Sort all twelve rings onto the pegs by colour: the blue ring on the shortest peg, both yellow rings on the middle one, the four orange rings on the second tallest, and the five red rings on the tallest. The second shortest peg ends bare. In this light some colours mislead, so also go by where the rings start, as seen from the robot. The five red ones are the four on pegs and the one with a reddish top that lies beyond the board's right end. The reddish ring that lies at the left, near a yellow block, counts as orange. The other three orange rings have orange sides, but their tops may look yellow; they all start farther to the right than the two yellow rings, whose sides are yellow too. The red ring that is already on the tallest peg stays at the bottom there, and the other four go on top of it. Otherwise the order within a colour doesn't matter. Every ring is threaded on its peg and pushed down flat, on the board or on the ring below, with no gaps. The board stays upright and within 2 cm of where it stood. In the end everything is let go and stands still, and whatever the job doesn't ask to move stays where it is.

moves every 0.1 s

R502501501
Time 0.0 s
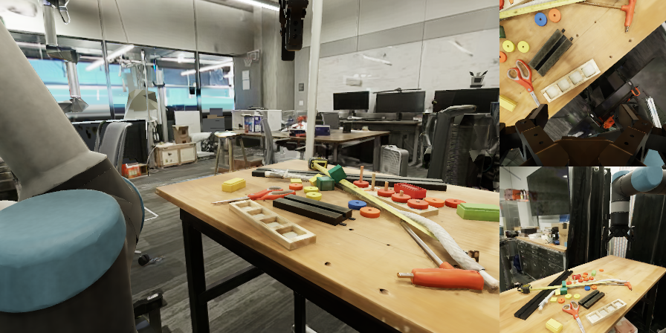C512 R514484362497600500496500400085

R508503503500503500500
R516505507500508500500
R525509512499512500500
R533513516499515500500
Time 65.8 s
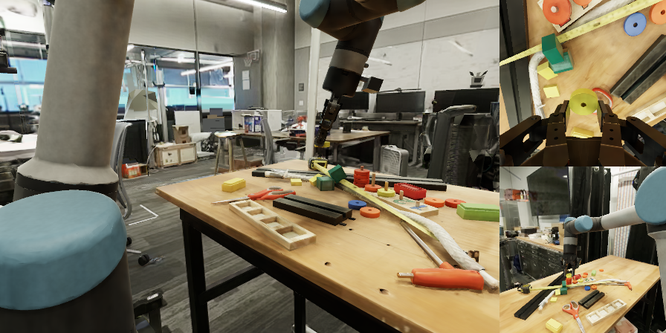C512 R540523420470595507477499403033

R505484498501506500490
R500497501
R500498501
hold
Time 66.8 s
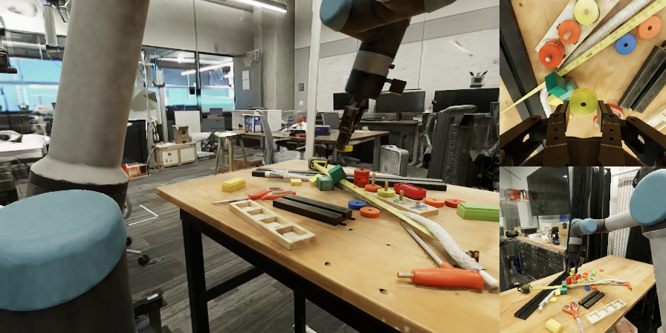C512 R556527415474595516448500415033

R577553461500541500490
R553539468500530501490
R524521483500515501490
R506508495500504501490
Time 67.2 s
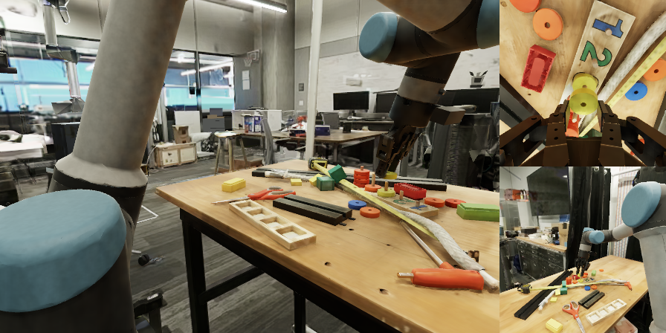C512 R573539406481595524423500436033

R499504499
R499503499
R499503500
R500502500
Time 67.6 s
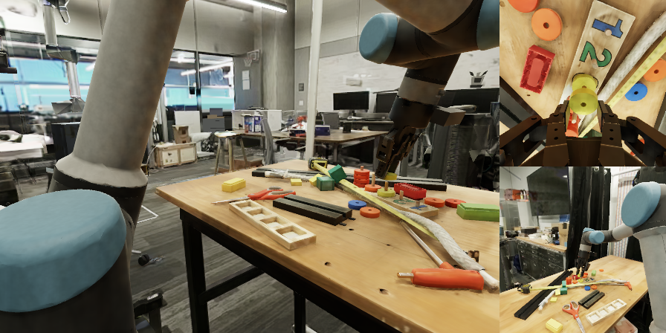C512 R573539405480595524423500436033

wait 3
R499502500
R499503499
R499503499
R500503500
R500502500
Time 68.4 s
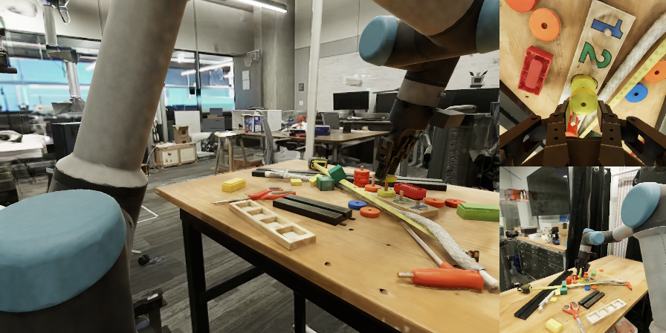C512 R573540405480595524423500436033

R500502500
R499502500
R499502500
hold
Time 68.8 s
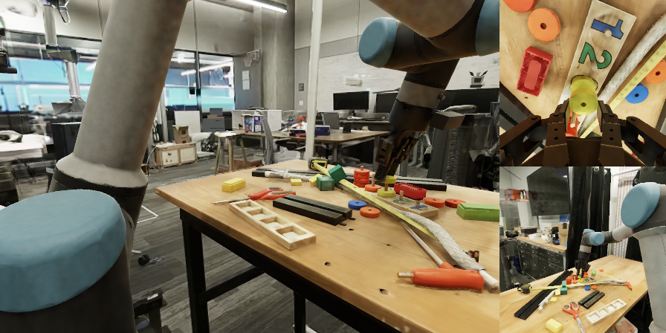C512 R573541405480595524423500436033

R500501500
R500502500
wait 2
R500501500
R500502500
R500503500
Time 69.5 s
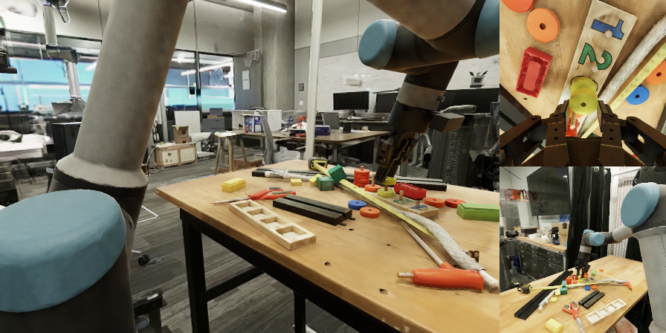C512 R573542405480595524423500436033

R500503500
R500502500
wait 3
R500502500
R500504500
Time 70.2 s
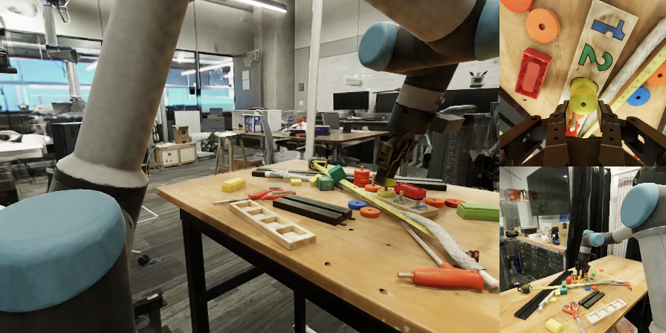C512 R573543405480595524423500436033

R500506500
R500507500
R500507500
R500506500
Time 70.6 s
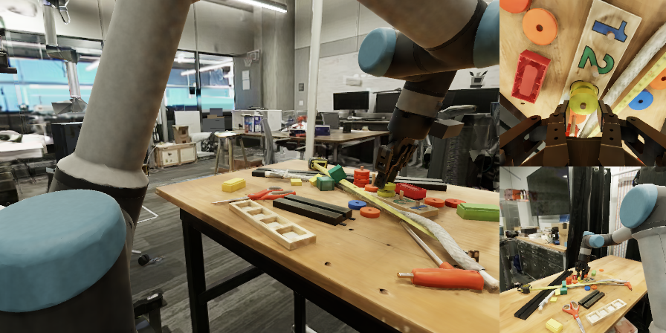C512 R573545405480595524423500436033

R500505500
R500503500
R500502500500500500514
R500500500500500500510
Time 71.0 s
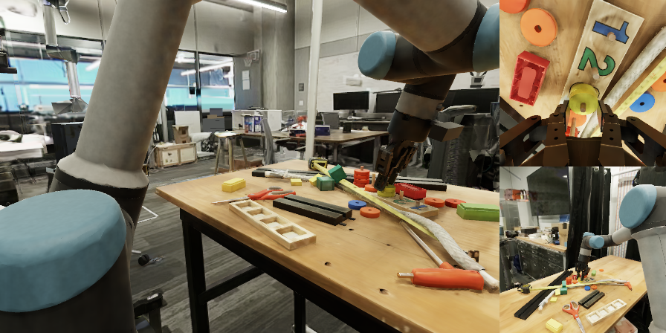C512 R573546405480595524423500436035

R500500500500500500510
R499499500500500500505
R500494500
R500488500
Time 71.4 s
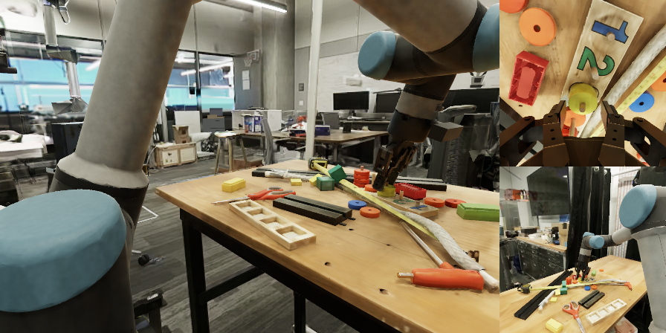C512 R573546405480595524423499436043

R496478498500500500508
R492471496500500499508
R494477497501500499507
R498487499
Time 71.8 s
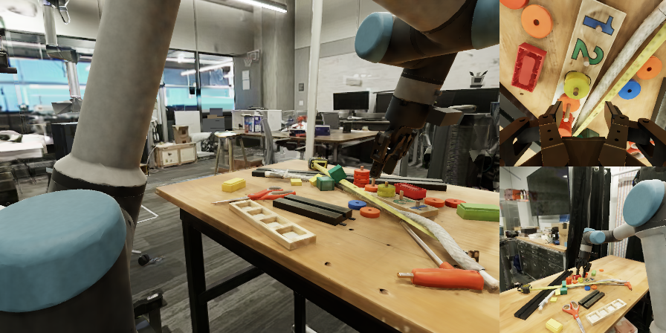C512 R571539404480595524423499436051

R501495500
R501496500
R501496500
R501496500
R501496500
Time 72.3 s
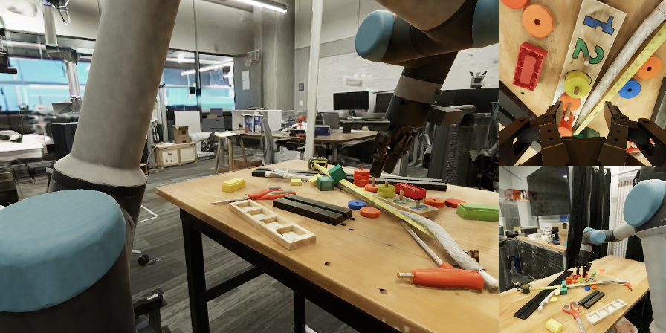C512 R571539404480595524423500436051

R500497500
hold
hold
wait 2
R496502498499496498500
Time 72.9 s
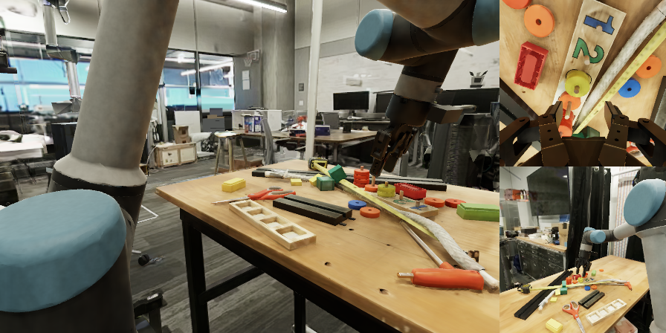C512 R571538404480595524423500436051

R485506494496487493500
R471512487492476488500
R460515482489468484500
R459515478488466484500
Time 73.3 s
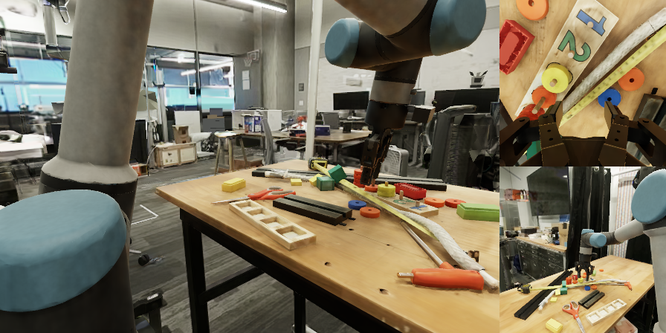C512 R561542399490599510445503416051

R464512480489469486500
R475508485492479491500
R488504493496490495500
R496501498499498499500
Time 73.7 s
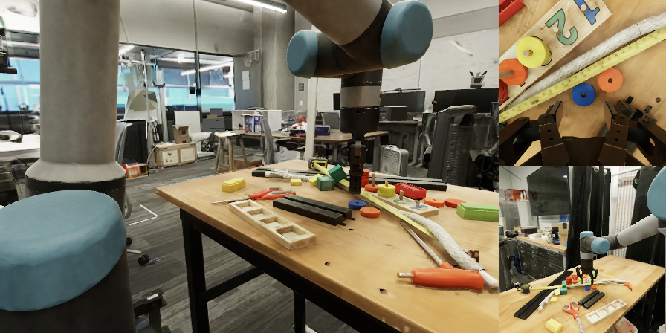C512 R553544394500600500467500406051

hold
hold
hold
hold
R500505500500500500490
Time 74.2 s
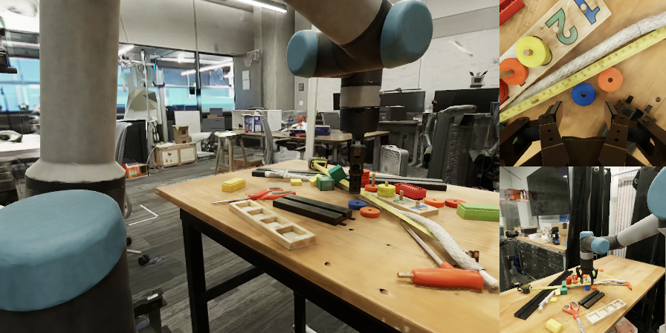C512 R553544394500600500467500406050

R500509500500500500490
R499513500500500500491
R499514500
R499514500
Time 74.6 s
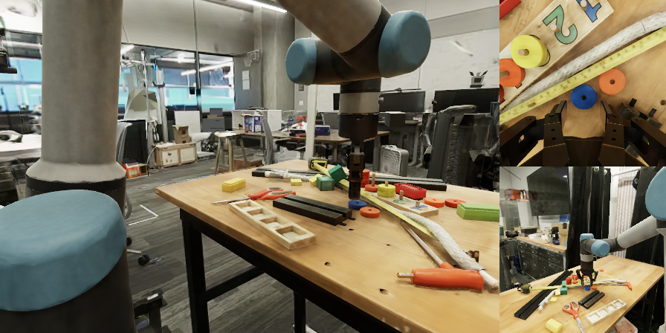C512 R553547395500600501467501406041

R500514500
R499513500
R499513500
R499510500
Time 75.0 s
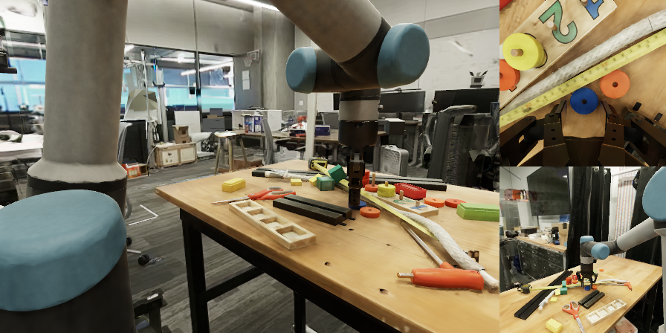C512 R553551395500600501467501406041

R499509500
R499506500
R499505499
R499504500
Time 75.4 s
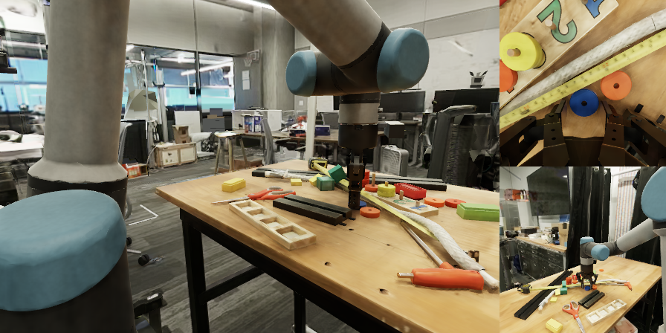C512 R553552395500600501467501406041

R499504500
R499503500
R499502499
R500502500499500500460
R500502500499500500460
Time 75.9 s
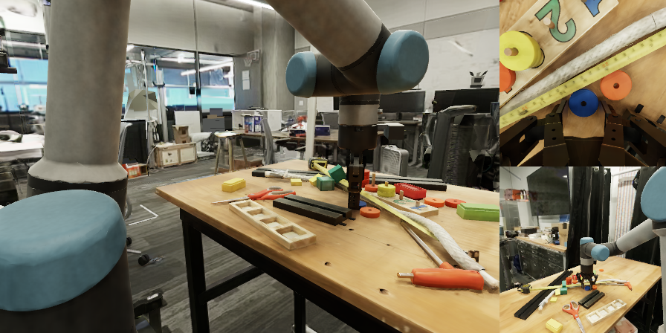C512 R553553395500600500467500406036

R500501500500500500461
R499498499500500500467
R500499500500499500467
R499499499500500500467
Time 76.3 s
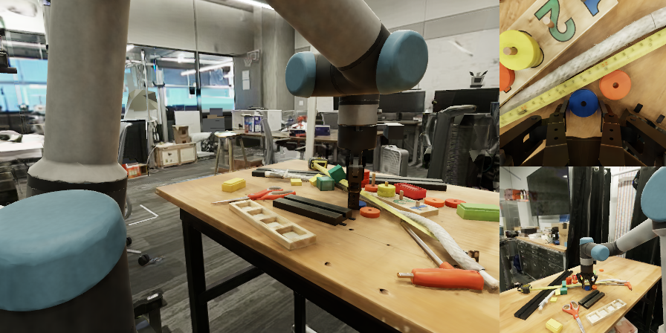C512 R553553394500600500467500406032

R499497500
R497494500
R498485500
R499478500
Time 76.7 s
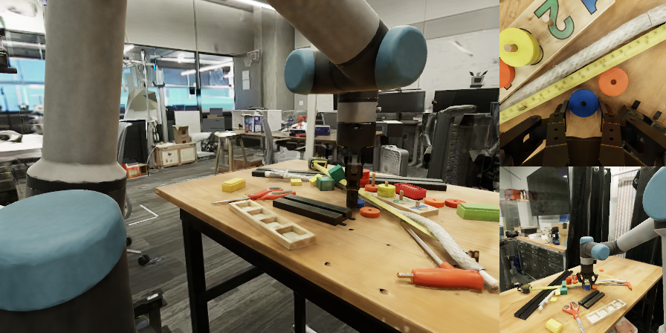C512 R552550394500600500467500406032

R510468497
R520463495
R533462491500508500490
R537466490500516500490
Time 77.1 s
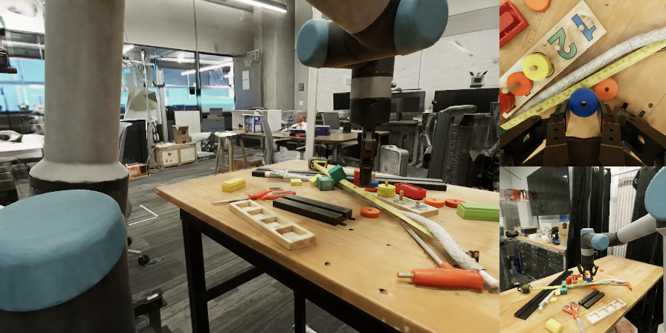C512 R559539392499600500462499408032

R526479493500514500490
R511490497501506499490
hold
hold
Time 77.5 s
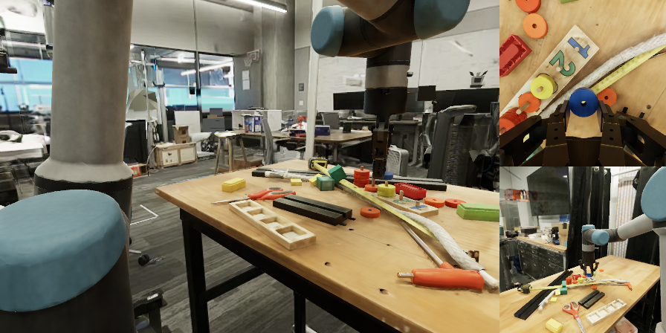C512 R564536391500600500454500411032

R501498500
R501498500
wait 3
R504501499500503500490
R513506497500510500490
R525514494500520500490
